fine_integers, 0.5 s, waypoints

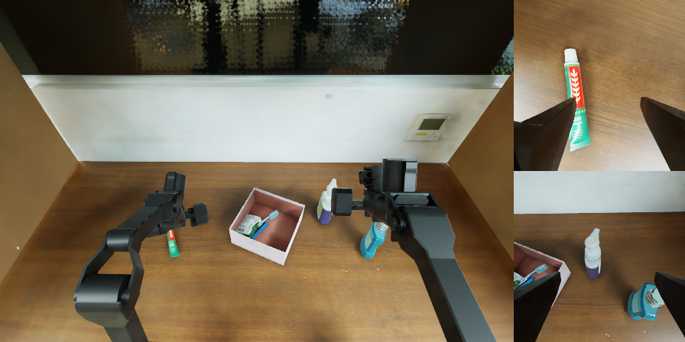R 353 -253 296, 74 -3 -67, -4 -100 1, 86. L 405 262 80, 34 13 -93, 30 -95 -2, 61. Camera -48 12 826, 68 0 -73, 0 -100 0
35345,-25337,29643,28556,-459,12598,8600,40456,26201,7967,-29779,-4586,-5542,6084

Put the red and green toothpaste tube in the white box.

35345,-25336,29648,28556,-462,12601,8600,37759,30467,6081,-29294,-6255,-6139,6216
